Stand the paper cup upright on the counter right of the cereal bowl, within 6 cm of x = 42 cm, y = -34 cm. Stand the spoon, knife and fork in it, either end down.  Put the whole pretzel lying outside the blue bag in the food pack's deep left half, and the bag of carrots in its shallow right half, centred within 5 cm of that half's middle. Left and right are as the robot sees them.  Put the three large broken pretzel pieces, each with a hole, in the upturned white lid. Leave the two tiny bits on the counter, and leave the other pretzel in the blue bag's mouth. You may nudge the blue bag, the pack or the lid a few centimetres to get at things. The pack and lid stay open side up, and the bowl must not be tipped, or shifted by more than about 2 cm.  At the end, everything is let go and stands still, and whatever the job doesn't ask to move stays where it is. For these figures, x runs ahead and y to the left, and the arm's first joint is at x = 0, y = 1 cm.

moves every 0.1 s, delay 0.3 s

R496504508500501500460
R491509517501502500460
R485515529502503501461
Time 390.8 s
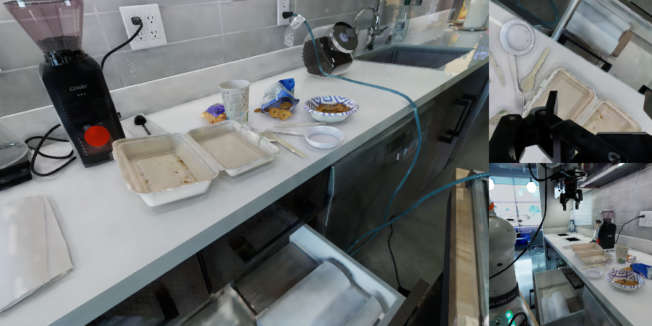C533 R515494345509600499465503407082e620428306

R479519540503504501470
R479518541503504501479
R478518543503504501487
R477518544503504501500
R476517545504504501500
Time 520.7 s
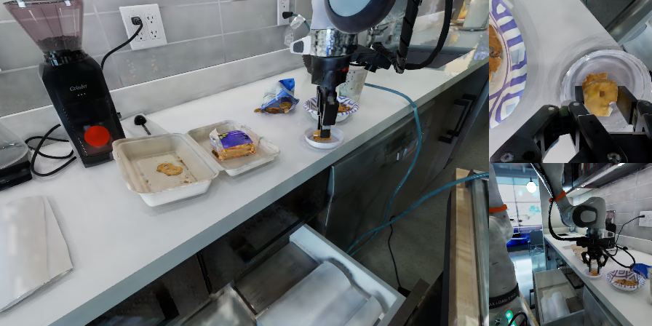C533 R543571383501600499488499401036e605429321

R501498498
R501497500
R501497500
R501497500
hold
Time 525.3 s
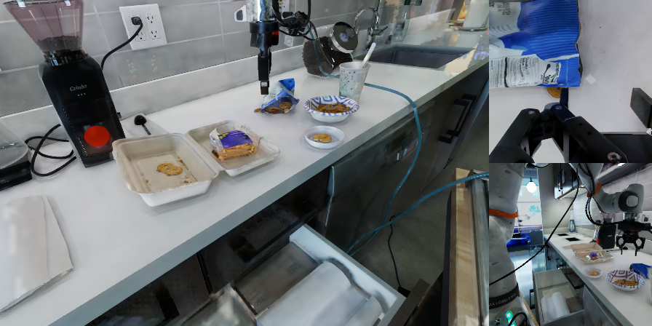C533 R510556428498600499488499401062e588443350

R494501517
R496501515
R496500515
R497500515
R497501515
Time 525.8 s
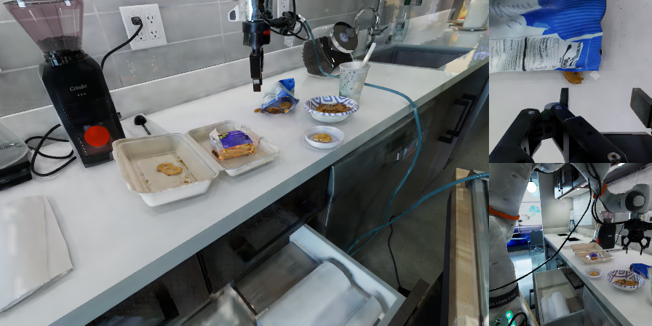C533 R505556434498600499488498401062e585448355

R497501514
R498501512
R500501510
R501501508
R503501507
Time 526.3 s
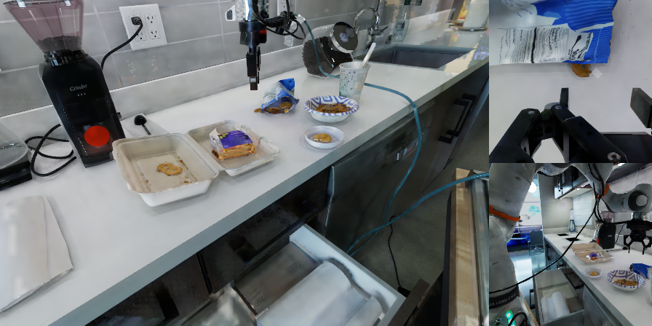C533 R503556437498600499487498401062e584450357

R503501506
R503501504
R502501503
hold
hold
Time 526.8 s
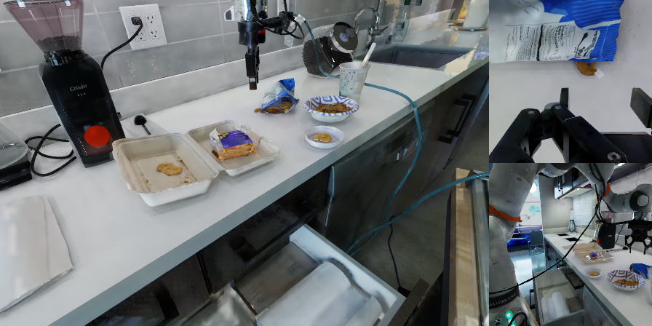C533 R504556438499600500488500401062e583451357

hold
hold
hold
R499509500500501500484
R498519500500502500484
R498530501500503500487
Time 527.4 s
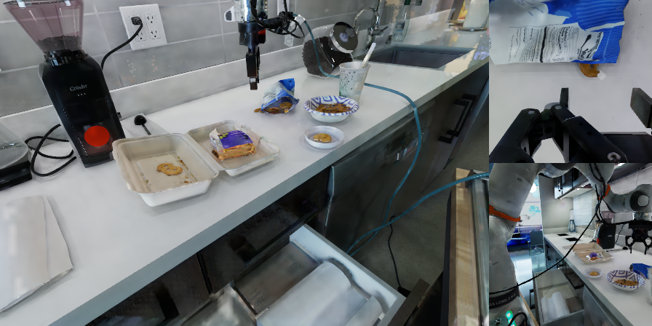C533 R504556439500600500488500401062e583452358

R497538502500503500495
R496539503
R496537504
R496529504502501502500
R497521504503501502500
